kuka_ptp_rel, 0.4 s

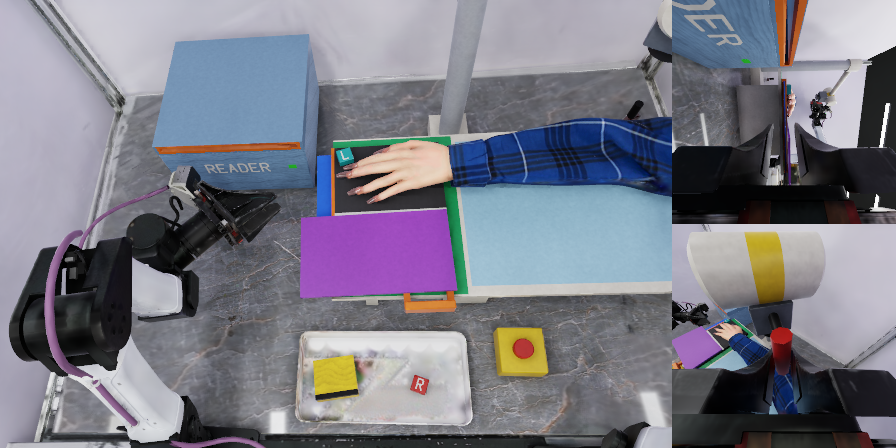R joints -32 94 86 7 -77 0, 428 -375 375, 71 71 0, 71 -71 0, 21. L joints 9 109 28 82 54 -90, 370 204 138, 71 -70 0, -1 0 100, 31. Camera -4 4 835, 43 11 -89, 6 -99 -10

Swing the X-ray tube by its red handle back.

R: PTP_REL {A1 0.67, A2 7.49, A3 8.88, A4 -1.25, A5 0.81, A6 0.32}
R: GRIP(17.9)
L: GRIP(31.8)
